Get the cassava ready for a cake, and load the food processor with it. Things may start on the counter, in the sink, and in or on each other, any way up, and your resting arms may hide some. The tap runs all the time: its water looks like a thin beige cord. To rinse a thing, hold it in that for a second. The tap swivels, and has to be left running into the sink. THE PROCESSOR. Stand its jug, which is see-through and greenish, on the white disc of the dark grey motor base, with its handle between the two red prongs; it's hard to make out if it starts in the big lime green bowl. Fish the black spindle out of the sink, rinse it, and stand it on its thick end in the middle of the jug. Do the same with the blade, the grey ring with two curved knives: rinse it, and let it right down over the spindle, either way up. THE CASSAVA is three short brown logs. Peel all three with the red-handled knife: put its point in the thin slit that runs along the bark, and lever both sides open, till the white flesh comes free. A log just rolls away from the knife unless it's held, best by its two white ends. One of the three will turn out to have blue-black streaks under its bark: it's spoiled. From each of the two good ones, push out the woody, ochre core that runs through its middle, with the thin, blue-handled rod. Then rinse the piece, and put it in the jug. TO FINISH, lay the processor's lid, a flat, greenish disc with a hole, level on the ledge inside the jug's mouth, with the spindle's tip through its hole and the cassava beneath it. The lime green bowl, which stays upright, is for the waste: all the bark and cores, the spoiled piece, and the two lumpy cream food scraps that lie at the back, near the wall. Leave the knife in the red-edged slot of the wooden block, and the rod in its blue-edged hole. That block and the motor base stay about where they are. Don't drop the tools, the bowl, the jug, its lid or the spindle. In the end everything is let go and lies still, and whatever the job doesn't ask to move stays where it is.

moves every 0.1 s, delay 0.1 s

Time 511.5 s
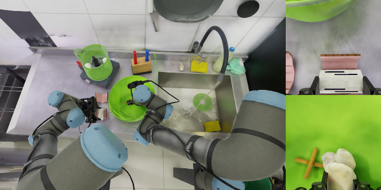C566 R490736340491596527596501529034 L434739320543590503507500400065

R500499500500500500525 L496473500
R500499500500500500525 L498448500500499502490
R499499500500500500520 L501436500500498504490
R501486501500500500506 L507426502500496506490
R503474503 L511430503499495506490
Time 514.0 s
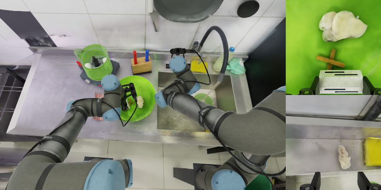C566 R557723397523582552597480488059 L472734335514599504530500404065

R516511512
R506505505
hold
hold
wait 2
R501509503500498500500 L500500500500500501514
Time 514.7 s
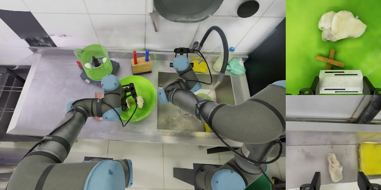C566 R562727402525581552597479486059 L472734335514599504529500404065

R503519505500496500500 L500500500500500501513
R505530509500495500500 L500500500500500501513
R506535509500495500500 L500499501500500500511
R507532511 L498487501
R506525512 L495474501
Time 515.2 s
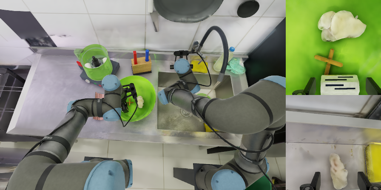C566 R564737405522581554597479491059 L472734334513599504529500404077

R504513508 L490452501501501499500
R502506504 L487439500
R500500500500500500460 L479437500501503499500
R500500500500500500460 L473445501500504499500
R500500500500500500460 L460463501500505498500
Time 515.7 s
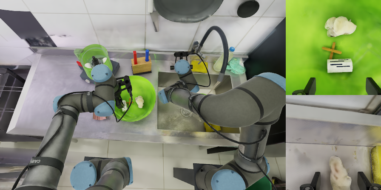C566 R565742408522581554597479492051 L466712334515599504527500404077

R500500500500500500460 L452473502501506497500
R500500500500500500473 L439489501501507497500
R500500500500500500478 L434495502501508497500
R500500500500500500479 L430504501500508497500
R500500500500500500479 L432508502501508496500
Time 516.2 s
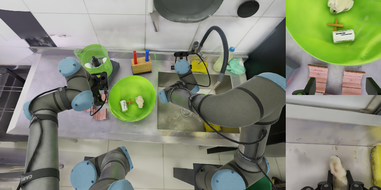C566 R565742408522581554597479492020 L441703334519598503517500401077

L437520501500508496500
L441528501500507497500
L448541500500506498500
L451549498500505498500
L463545498500504498500
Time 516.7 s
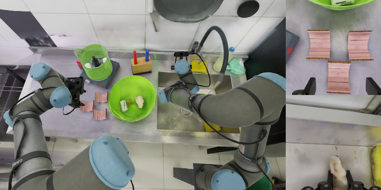C566 R565742408522581554597479492020 L416712334524597502506500400077

L471535499500503498500
L486518499
L494509499
hold
hold
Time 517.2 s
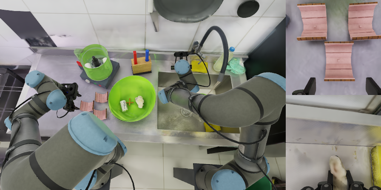C566 R565742408522581554597479492020 L405726333527596501502500400077

hold
R498488495 L503511500
R496475491 L505521500
R484457480499499501490 L509535500
R474449473498498501483 L511542500
R461447465497497502483 L511539500
R456451464497497502483 L509532499
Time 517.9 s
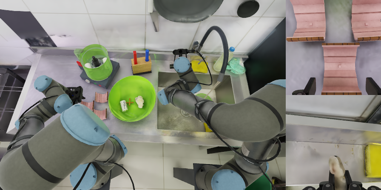C566 R560729402521582553598480493017 L407736334526596501502500400077

R452454463496496503490 L504516500
R452454463496496503490 L502508500
R452456463496496503490 L500500500500500500460
R451457462496496502490 L500500500500500500460
R451465459496495503490 L500499500500500500460
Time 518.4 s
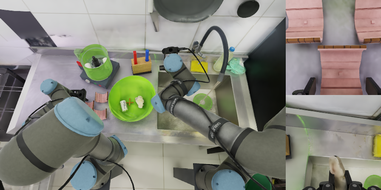C566 R538707383515586549599483501017 L409744333527596501502500400070

R450471455495494503490 L500499500500500500460
R450482451495494504490 L500499500500500500460
R449488447494493503490 L500500501500500501460
R448493445494493504490 L500500501500500501460
R449496444493493504490
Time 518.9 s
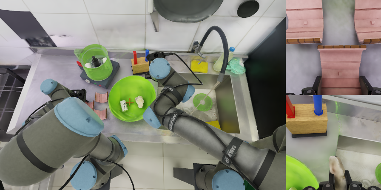C566 R516696361506590543599488511017 L409744333526596501502500400060

R451500445493493504490
R452502446493493504490
R458514453494494503490
R463524460494495503490
R472543471495495502490
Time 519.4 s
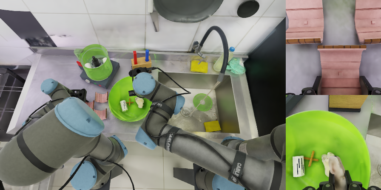C566 R495698337497594533597495522017 L409744334526597501502500400060

R477554477496496502490
R484567485497496502490
R486571487497497502490
R491560492497497501490
R494544494
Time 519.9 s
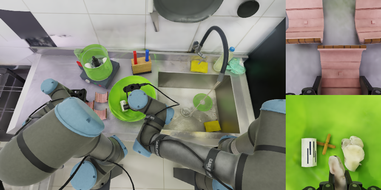C566 R486724328492596527596500528017 L409744334526597501502500400060

R498527498
R500522499
R500512499
R501506499
hold
